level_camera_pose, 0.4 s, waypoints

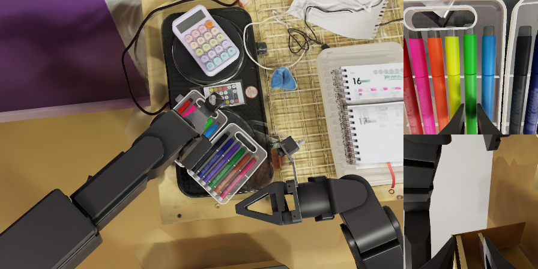R 73 687 24, -96 26 -12, 25 97 3, 29. L -27 818 160, 10 99 11, 74 0 -68, 12. Camera 899, 0 98 21, 100 0 0
R518672256404526488525597503029 L493704290510599511574500432012

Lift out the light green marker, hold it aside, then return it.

R518672256404525488525597503030 L493706290510599510573499432013
